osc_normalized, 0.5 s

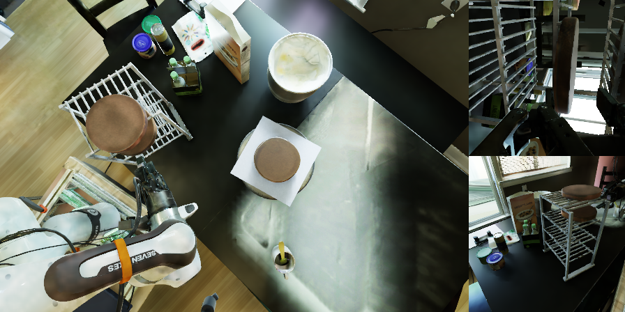R 315 -99 311, 46 86 -24, 10 22 97, 50. Camera 430 -375 968, 7 9 -99, 54 -84 -4

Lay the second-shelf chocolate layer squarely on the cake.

[0.019, 0.022, -0.012, 0.186, -0.098, 0.025, -0.13]
